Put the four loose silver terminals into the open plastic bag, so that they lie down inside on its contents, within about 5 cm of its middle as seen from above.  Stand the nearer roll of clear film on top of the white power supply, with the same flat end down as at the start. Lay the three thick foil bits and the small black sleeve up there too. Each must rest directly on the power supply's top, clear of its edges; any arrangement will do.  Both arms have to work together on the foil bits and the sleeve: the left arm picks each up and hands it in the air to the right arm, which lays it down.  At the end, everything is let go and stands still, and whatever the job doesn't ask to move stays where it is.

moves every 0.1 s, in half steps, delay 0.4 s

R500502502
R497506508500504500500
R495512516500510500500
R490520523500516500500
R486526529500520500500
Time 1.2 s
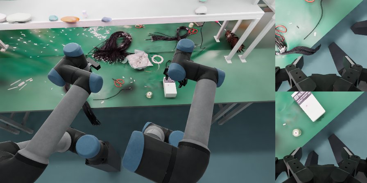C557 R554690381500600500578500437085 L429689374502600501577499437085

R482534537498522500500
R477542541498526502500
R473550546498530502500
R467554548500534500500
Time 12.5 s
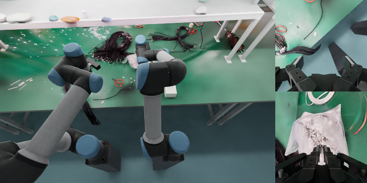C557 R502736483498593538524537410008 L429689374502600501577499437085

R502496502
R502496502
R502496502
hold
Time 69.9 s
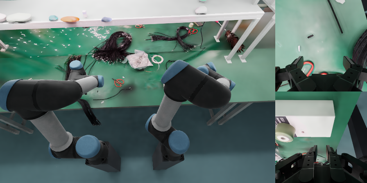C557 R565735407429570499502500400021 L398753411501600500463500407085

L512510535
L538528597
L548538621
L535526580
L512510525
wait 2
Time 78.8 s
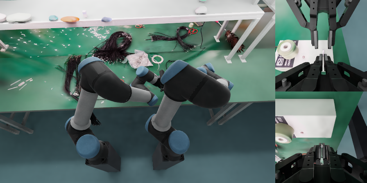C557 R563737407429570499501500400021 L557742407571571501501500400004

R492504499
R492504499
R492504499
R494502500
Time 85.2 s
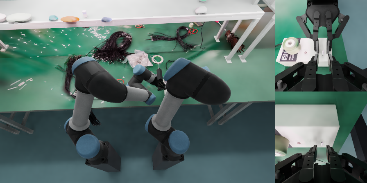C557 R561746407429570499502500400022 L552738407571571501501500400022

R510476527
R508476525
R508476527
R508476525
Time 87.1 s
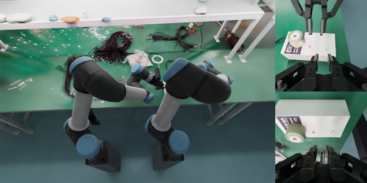C557 R564736415429570499502500400022 L539741414565576506516495401022

L213544509466414534500
L245536505470424528500
L257530472472428528500
L253526442472426528500
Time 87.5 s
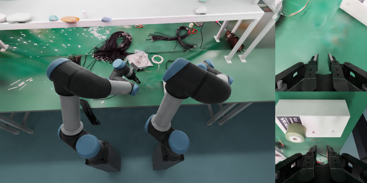C557 R564736415429570499502500400022 L496750428543589515561484422022

L285522448476436527500
L330512439481446521500
L358510437483456519500
L358508433483454517500
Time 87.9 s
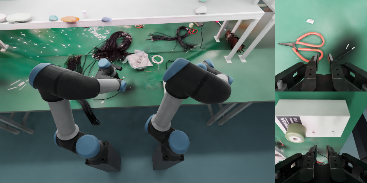C557 R564736415429570499502500400022 L444756424515598511594489469022

L438504470491482509500
L486500493
hold
hold
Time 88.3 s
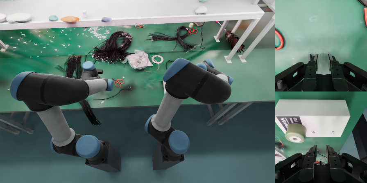C557 R564736415429570499502500400022 L415758412501600501600499500022

hold
hold
L500506502
L500508502
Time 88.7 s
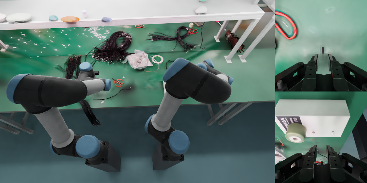C557 R564736415429570499502500400022 L413758411500600500600500502022

L500510502
L500510500
L500512500
L498510498
L498508498
L500508498
L500510498
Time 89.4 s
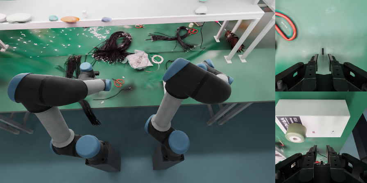C557 R564736415429570499502500400022 L413760412500600500600500502022

L500510498
L498510498
L498508500
L498510498
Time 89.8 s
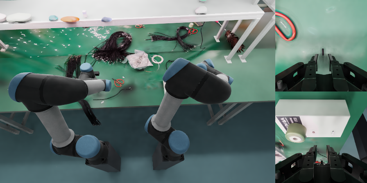C557 R564736415429570499502500400022 L413761412500600500600500502022

L500508498
L500508498
L500508500
L498510500
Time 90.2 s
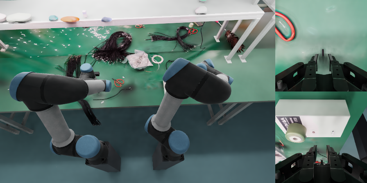C557 R564736415429570499502500400022 L413762412500600500600500502022

L498508500
L500504498
L500504498
hold
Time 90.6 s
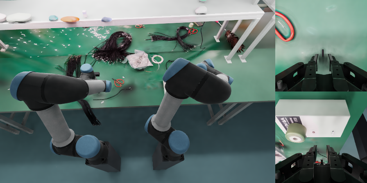C557 R564736415429570499502500400022 L413763412500600500600500502022

hold
hold
hold
L500500500500500500478
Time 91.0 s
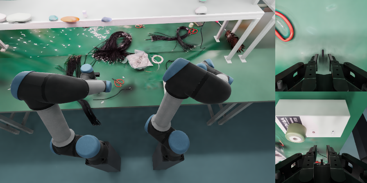C557 R564736415429570499502500400022 L413763412499600500600501502022

L500500500500500500478
L500500500500500500479
L500500500500500500494
hold
hold
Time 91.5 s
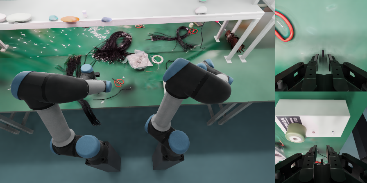C557 R564736415429570499502500400022 L413763412499600500600501502013

L500488500
L500476500
L500466500
L500476502
L500486504
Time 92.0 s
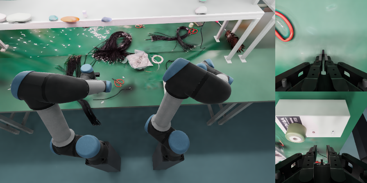C557 R564736415429570499502500400022 L413763412499600500600501502004

L500494504
L500496504
L500496504
L500496504
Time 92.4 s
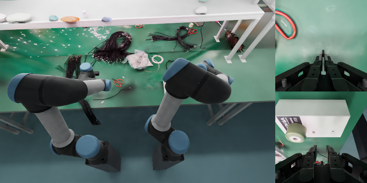C557 R564736415429570499502500400022 L413760411499600500600501502004

L500496502
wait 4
L519498513502506496496
L575496547511524489496
L661492587519550479496
L749486610530574470496
L824476607536594464496
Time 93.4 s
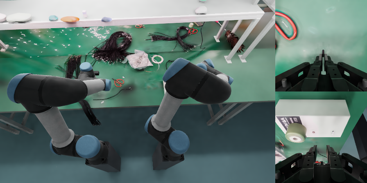C557 R564736415429570499502500400022 L413759412500600500600500502004

L726484563526566474496
L756478537528574472496
L802468506534586466496
L769472499530576472496
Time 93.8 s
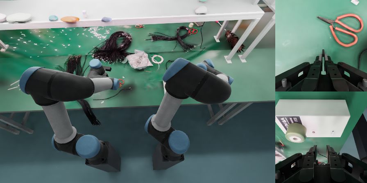C557 R564736415429570499502500400022 L444756427515598512594489468004

L757470463528572472496
L763466433530576468496
L730472439526566472496
L685476426524556475496
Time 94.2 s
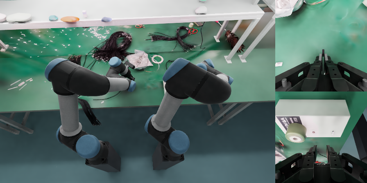C557 R564736415429570499502500400022 L495751434542589517563485424004

L651478426519548479496
L652478420519548479496
L567494460509522491496
L517504487502506498496
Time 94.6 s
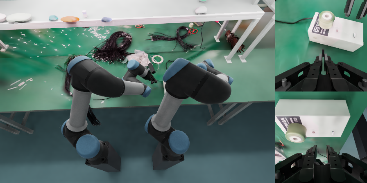C557 R564736415429570499502500400022 L536745426562578509524492403004

L502506496
L500506496
L502504498
L502504498
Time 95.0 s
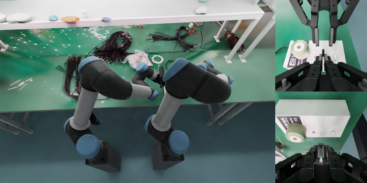C557 R564736415429570499502500400022 L557741416571570502502501400004

L500504498
L500504498
hold
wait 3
R498502502
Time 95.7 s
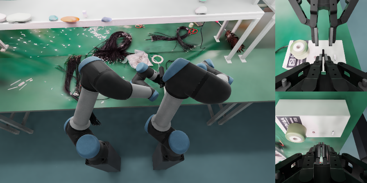C557 R564736415429570499502500400022 L557742415571571501501500400004

R496504502
R494506502
R494508500
R494508500
R494508498
R494508498
R494508498
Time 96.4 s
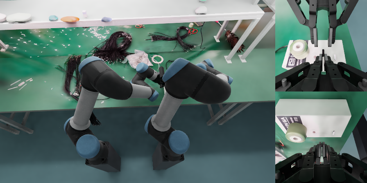C557 R564736416429570499502500400022 L557742415571571501501500400004

R494508500
R494508500
R494508500
R494508500
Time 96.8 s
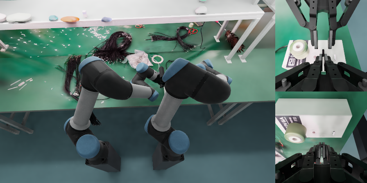C557 R563737415429570499502500400022 L557742415571571501501500400004

R494508498
R494510498
R494510498
R494508500
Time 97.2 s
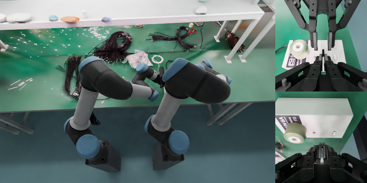C557 R562738416429571499502500400022 L557742415571571501501500400004

R496504500
R498504498
R498504498
R498504498
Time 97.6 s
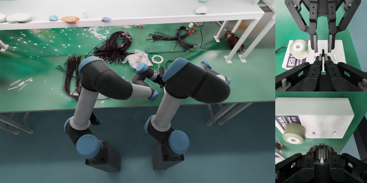C557 R562738416429571499502500400022 L557742415571571501501500400004

hold
hold
hold
hold
R500500500500500500478
